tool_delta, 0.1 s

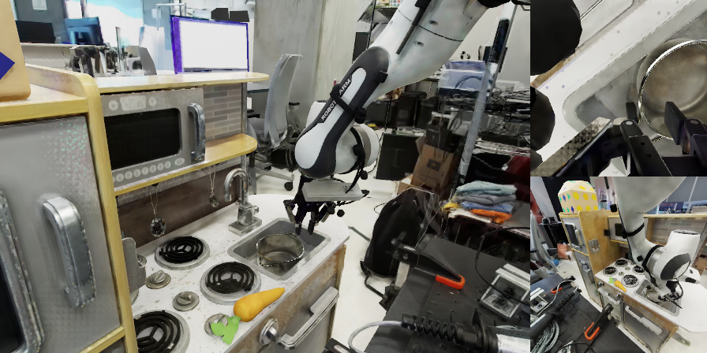R 123 440 738, -7 99 8, -97 -5 -25, 28. Camera 552, 2 37 93, 100 -4 0

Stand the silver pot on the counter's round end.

R492502507497499502501
